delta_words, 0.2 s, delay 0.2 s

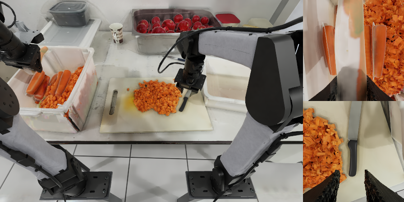R 150 467 406, 7 99 11, 91 -2 -42, 37. L -398 346 404, -10 95 28, 99 12 -5, 30. Camera 562, 1 79 61, 100 -1 0

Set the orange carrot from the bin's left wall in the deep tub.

R right 0 tipaway 0 close 1 L left 13 down 23 tipnear 3 ccw 2 close 30
